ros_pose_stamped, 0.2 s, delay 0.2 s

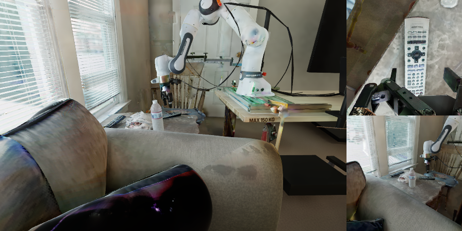R 508 -116 83, -13 5 -99, -44 89 11, 80. Camera 491 1132 469, -2 -94 -34, -100 2 0
pose: {position: {x: 0.5083, y: -0.1156, z: 0.0834}, orientation: {x: 0.231, y: -0.970, z: -0.041, w: 0.059}}
gripper: {position: 0.0796}

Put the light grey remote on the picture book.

pose: {position: {x: 0.4956, y: -0.1134, z: 0.0387}, orientation: {x: 0.239, y: -0.970, z: -0.011, w: -0.043}}
gripper: {position: 0.0791}
